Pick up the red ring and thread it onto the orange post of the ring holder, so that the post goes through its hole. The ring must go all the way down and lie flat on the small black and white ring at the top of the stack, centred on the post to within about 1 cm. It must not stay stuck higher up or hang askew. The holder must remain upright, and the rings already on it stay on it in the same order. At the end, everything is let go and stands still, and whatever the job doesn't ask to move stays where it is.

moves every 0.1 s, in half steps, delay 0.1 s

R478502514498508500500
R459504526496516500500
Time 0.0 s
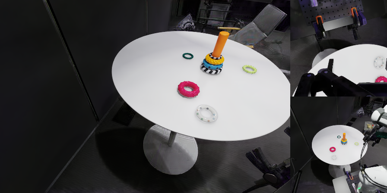C547 R643519314477594476405473483089e664437212

R433510541492526499500
R420516554490532499500
R420518556490532497500
R421524560490534497500
R421528562488536497500
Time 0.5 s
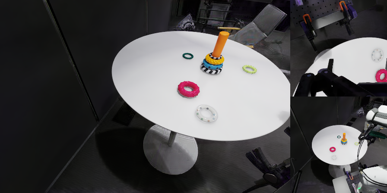C547 R631523320474593476404473500089e662434219

R421530562488538499500
R421534562488538499500
R421538562488538499500
R423540562490536499500
R423542560490536499500
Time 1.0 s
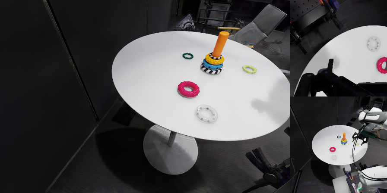C547 R617530329469592476406474523089e657430232

R423546560488538499500
R423546558488538499500
R425550558488538499500
R425554558488538499500
R426554556490536499500
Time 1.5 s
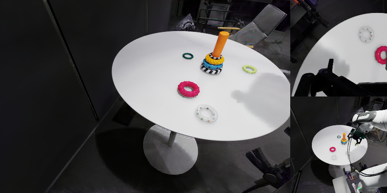C547 R604540337464591478414477545089e652428245

R426556556490536499500
R426558556488538499500
R428558557488538499500
R428562557488538499500
R428564557490538499500
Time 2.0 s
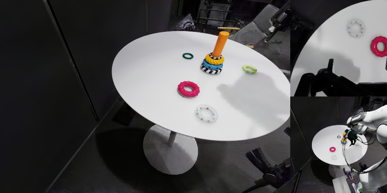C547 R593551345461590480425481564089e645430258

R428564555490538499500
R428566553490538499500
R430568553488538499500
R430568553488538499500
R432570553488538499500
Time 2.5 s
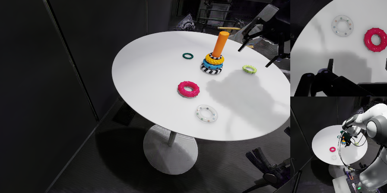C547 R582564352458589484441487579089e638434271

R432572553490538499500
R432572553490538501500
R432574551490538501500
R434576551490538501500
R436576551490538499500
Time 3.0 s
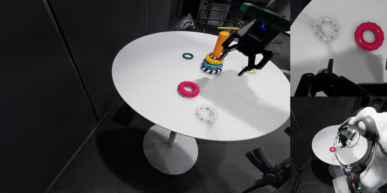C547 R572578358455589487459492591089e630440283

R436576549490538499500
R441572548492536499500
R445566544492532501500
R458546536494524501500
R464538532496518502500
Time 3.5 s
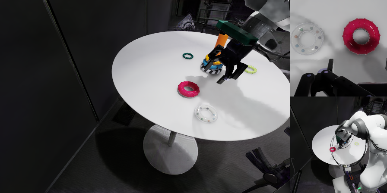C547 R564591364455589491477498597089e623449292

R469530529498514502500
R471526527500512502500
R471522523500510502500
R474520521500510502500
R478512518500508502500
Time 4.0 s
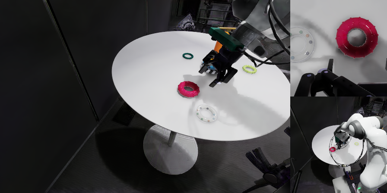C547 R561596366454588491481500598089e620453296

R480512518502506502500
R480512518502506502500
R480514518502506502500
R480514516
R482510514
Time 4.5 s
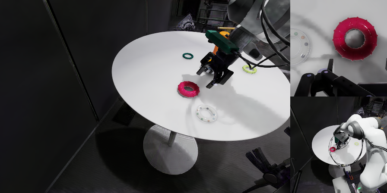C547 R559599367454588492482500598089e619455298

R485504512
R487500513
R487496513
R489496513
R489496511
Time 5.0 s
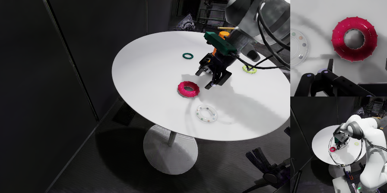C547 R559600368454588492483500598089e618457298

R491498509
R493500505
R496502504
hold
hold
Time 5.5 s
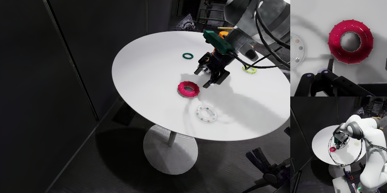C547 R557599369453588494484499599089e618457299

hold
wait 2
R501512488500506500500
R502524478500512500500
R503538476498514498500
R507546475498512498500
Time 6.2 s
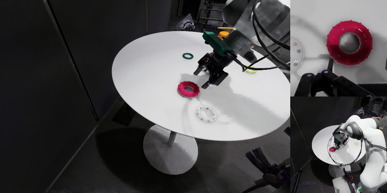C547 R556602368452588496490499599089e617458299

R500540480500506498500
R493532487
R493518491
R488508499502492500500
R485504504502488502500
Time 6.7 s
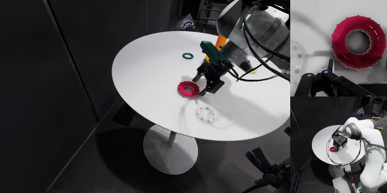C547 R555608365453588497494500600089e615461301

R485502510502478502500
R485502508502468500500
R491502507502468500500
R495504506500468500500
R500506504500466500500
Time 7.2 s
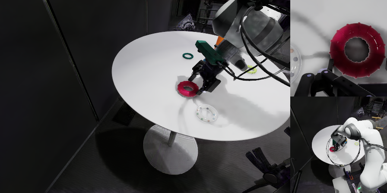C547 R551608367453588493484499599089e614463302

R502508502500472500500
R504510500500480500500
R506510499500486498500
R509508495498488498500
R509508495498488498500
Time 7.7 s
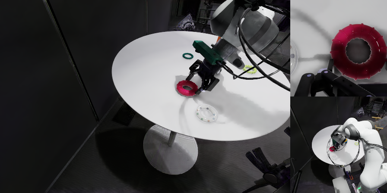C547 R550608368453588490477498597089e614464303

R509506495498488498500
R511506495498490498500
R511506495498490498500
R511506495498492498500
R509506495500494500500
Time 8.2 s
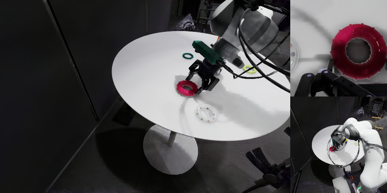C547 R551608368454588488473499596089e614465303

R506506497
hold
R498496500
R496492502
R496490502
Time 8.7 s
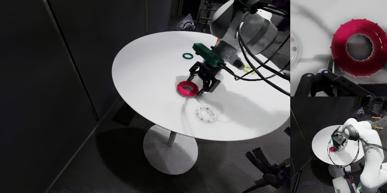C547 R552610367455588487471499596089e614465303

R498492502
R498492502
R498492500
R498492500
R498494498
R500494498
R500496498
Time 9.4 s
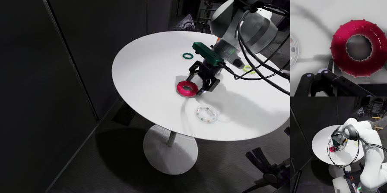C547 R551609367455588488471499596089e614465303

R500498496
R500498496
R500500496
R502500496
R502500496
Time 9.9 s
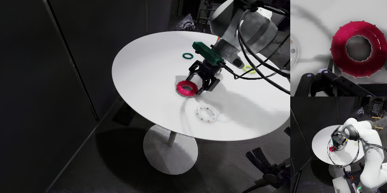C547 R551609367454588488472499596089e614465303

R504500496
R504500496
hold
hold
hold
hold
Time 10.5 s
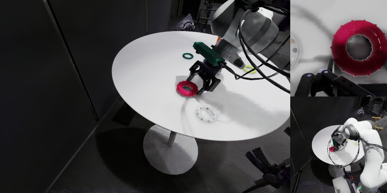C547 R552609367454588487472499596089e614465303

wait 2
R500496502
R502492504
R498494504
R496496504
R494498501500496498500
R492502501498494498500
R492506501498494498500
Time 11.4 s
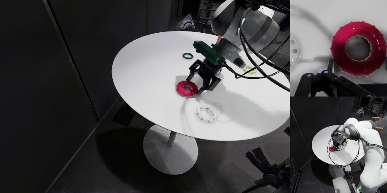C547 R551608367454588488472498596089e614464303

R492508501498494498500
R492508501500494498500
R494508503500494498500
R494510503
R496510504
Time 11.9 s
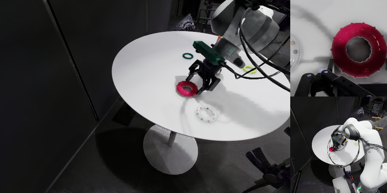C547 R551608367454588487471498596089e614464303

R496510504
R496510504
R496508504
R495510506
R497508506
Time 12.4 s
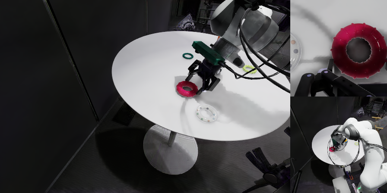C547 R550608367454588486468498595089e614465303

R499506506
R502504504
R502502502
hold
hold
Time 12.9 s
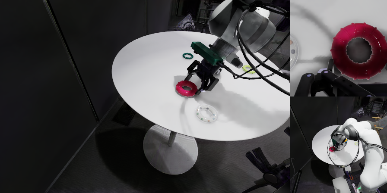C547 R550609367454588486468498595089e613466303

hold
hold
hold
R502500500500500500482
R502500500500500500482
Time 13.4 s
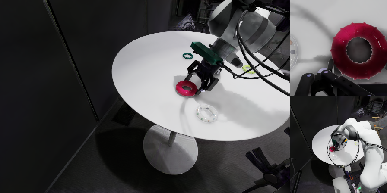C547 R550609367455588486469499595088e613466303

R502502498500500500483
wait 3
R504474500
R506448503
R515406512
R520366516500504500490
R532334524500506502490
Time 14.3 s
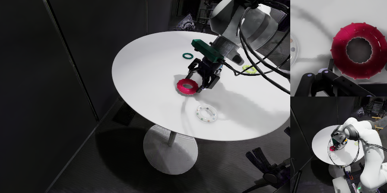C547 R551604370456589487469499595088e615462301

R544320525498510502490
R537364508498508502490
R549374511498508502490
R558382518498508502490
R575380536498510502490
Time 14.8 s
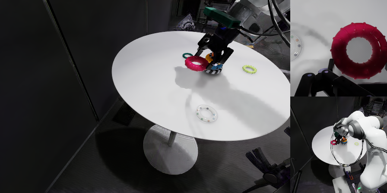C547 R558580378455589489474499597088e621452295

R585372551498512502490
R593374566498512504490
R594382577500512504490
R583406573500510504490
R570430564500508504490
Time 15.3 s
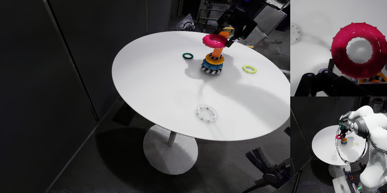C547 R577561392455589493482499598088e628447293

R551448552498506504490
R530464537
R522476535
R519486532500502502490
R517490532
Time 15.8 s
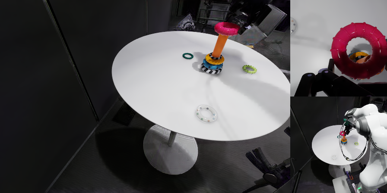C547 R586556399454589494485499599088e632447294

R515490530
R513488526
R508486521
R504488517
R504490517
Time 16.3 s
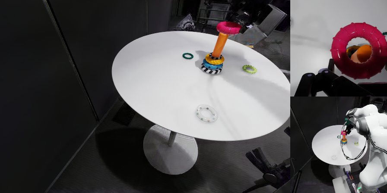C547 R590557403455589495487499599088e632449297

R504494517
R506494517
R504492515
R501490512
R497486510502496504490
